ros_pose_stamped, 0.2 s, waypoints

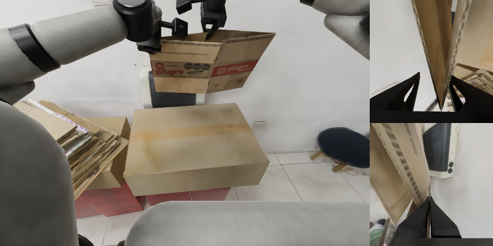R 640 -19 400, 37 6 -93, 93 0 37, 2. L 606 168 384, 72 9 -69, -69 1 -72, 58. Base. Camera 64 60 547, 71 -1 -70, 0 -100 1
right_pose: {position: {x: 0.6401, y: -0.0192, z: 0.3996}, orientation: {x: 0.690, y: 0.698, z: 0.156, w: 0.112}}
right_gripper: {position: 0.0021}
left_pose: {position: {x: 0.6062, y: 0.1676, z: 0.3838}, orientation: {x: -0.658, y: 0.642, z: -0.247, w: 0.308}}
left_gripper: {position: 0.0575}
base: {forward: 0.0000, left: 0.0000, turn_left: 0.000}

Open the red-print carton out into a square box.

right_pose: {position: {x: 0.6386, y: -0.0154, z: 0.4183}, orientation: {x: 0.650, y: 0.716, z: 0.208, w: 0.149}}
right_gripper: {position: 0.0000}
left_pose: {position: {x: 0.5862, y: 0.1670, z: 0.3872}, orientation: {x: -0.658, y: 0.643, z: -0.246, w: 0.305}}
left_gripper: {position: 0.0699}
